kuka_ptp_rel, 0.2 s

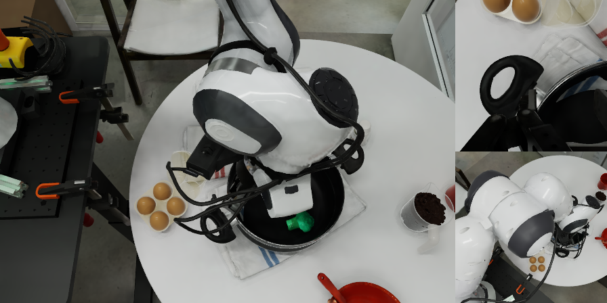R joints -1 40 -13 -119 12 139 9, 464 -122 158, -32 8 -94, 51 85 -11, 54. Camera 451 -351 765, 0 46 -89, 100 -6 -2

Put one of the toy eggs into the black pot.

PTP_REL {A1 -0.21, A2 -1.42, A3 0.29, A4 -3.36, A5 -1.82, A6 0.10, A7 -3.45}
